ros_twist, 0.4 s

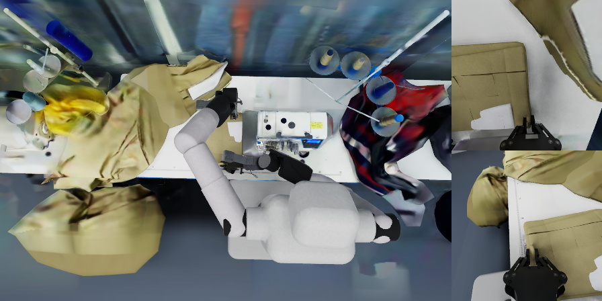R 225 272 51, 3 73 -68, 98 -15 -12, 10. L 477 220 27, 3 -18 -98, 100 0 3, 9. Camera 79 250 1416, 15 1 -99, 3 -100 0

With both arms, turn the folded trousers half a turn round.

right_twist: {linear: {x: 0.008, y: 0.006, z: 0.001}, angular: {x: 0.04, y: 0.02, z: -0.07}}
right_gripper: {position: 0.000}
left_twist: {linear: {x: 0.003, y: -0.012, z: 0.000}, angular: {x: -0.02, y: 0.01, z: -0.08}}
left_gripper: {position: 0.000}
